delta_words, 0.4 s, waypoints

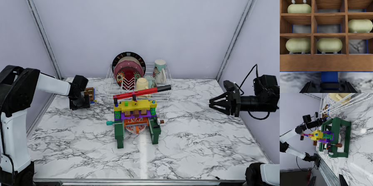R 302 423 444, -89 32 34, 39 91 16, 29. L -323 637 633, -12 87 47, 97 0 23, 48. Camera 652, 1 64 77, 100 -2 0

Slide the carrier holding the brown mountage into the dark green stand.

R right 0 tipaway 0 open 1 L right 1 up 4 away 3 tipaway 1 close 1
